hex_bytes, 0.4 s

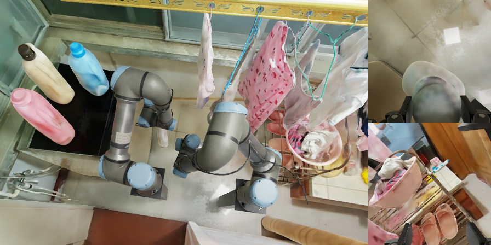R 265 1288 319, 96 26 -12, -26 61 -75, 67. L -171 1496 612, 12 99 -2, 65 -10 -75, 58. Camera 2103, 0 93 37, 100 0 0

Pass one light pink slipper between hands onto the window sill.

3BBA57B8AA5792AA563B08857BD2207EB82670CCBB
